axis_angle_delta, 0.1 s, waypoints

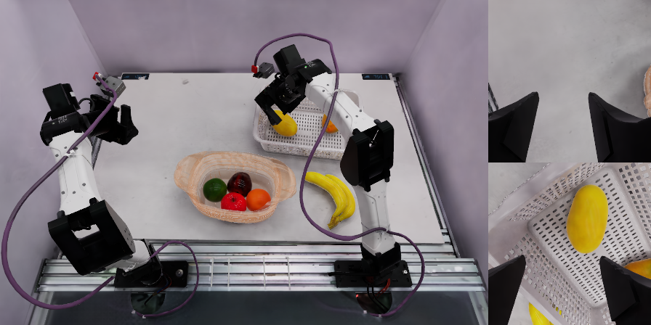R 460 -67 153, 39 31 -87, 74 -67 9, 83. L 340 369 240, 74 -34 -59, -41 -91 0, 59. Camera -204 30 933, 52 2 -85, 0 -100 -2

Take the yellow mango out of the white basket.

right position: 2.5 -0.9 -0.9; rotation: -0.10 -0.86 -0.51 2.5; gripper: 8.4
left position: 0.1 0.0 0.1; rotation: -0.56 0.79 -0.27 0.3; gripper: 5.9
